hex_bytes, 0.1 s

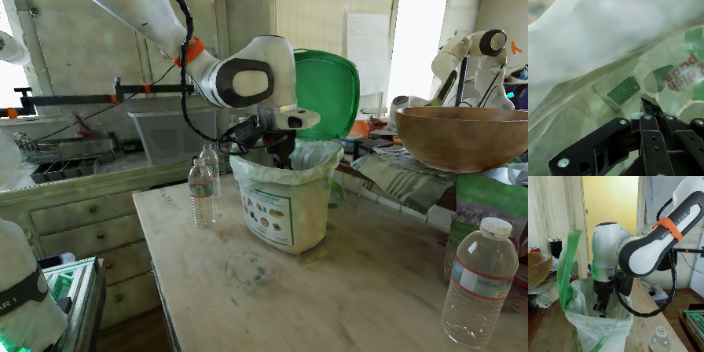R 43 258 584, 7 100 3, -16 -2 99, 3. Camera 369, -1 33 94, 100 3 0

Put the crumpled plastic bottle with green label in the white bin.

800802815800800800FFF
